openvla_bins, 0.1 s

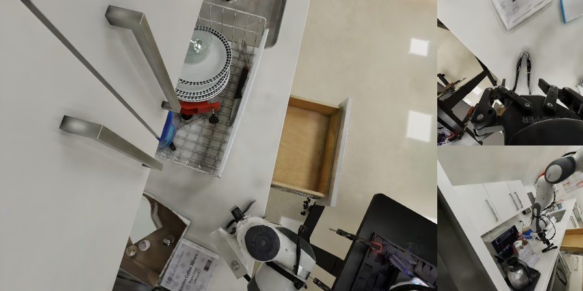R 87 270 844, 0 22 98, -58 -80 18, 87. Camera 938, 0 -20 -98

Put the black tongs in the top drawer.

128 129 130 128 129 127 253
